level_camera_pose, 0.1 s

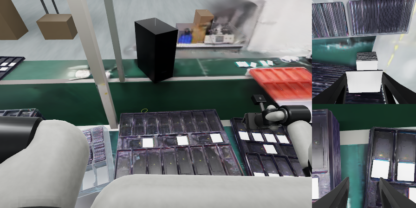R 433 566 425, -1 85 52, 100 1 0, 41. L -452 603 188, -10 100 -2, 26 1 -96, 46. Base. Camera 656, 1 73 69, 100 -2 0
R608641356499585552600501500041 L387651297490600498526501404046 B500500500

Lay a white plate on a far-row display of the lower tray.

R608641356499585552600501500042 L393650299490599497527500404044
